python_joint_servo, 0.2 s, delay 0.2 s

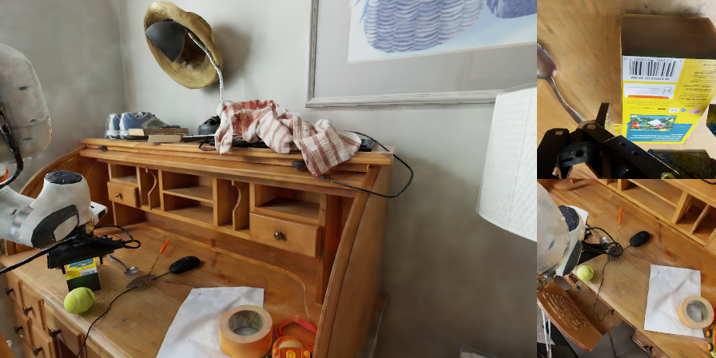R joints -36 37 45 -143 -33 181 -43, 469 226 57, 14 44 -89, -96 26 -2, 89. Camera 246 -671 478, 77 61 -20, 63 -78 0
arm.servo_j([-0.628, 0.652, 0.779, -2.490, -0.574, 3.167, -0.751])
arm.gripper.move(0.089)

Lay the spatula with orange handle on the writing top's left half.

arm.servo_j([-0.524, 0.556, 0.694, -2.373, -0.446, 3.109, -0.539])
arm.gripper.move(0.085)
